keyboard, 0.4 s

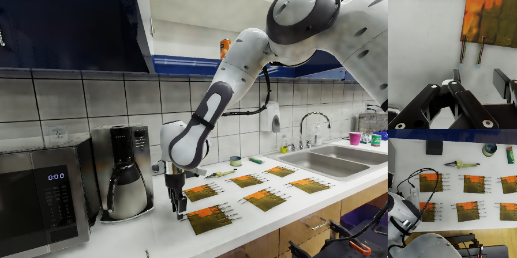R -82 388 544, -1 100 0, 46 0 -89, 46. Camera 424, -1 13 99, 100 5 0

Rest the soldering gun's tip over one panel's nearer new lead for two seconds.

> d30 r10 w48 z2
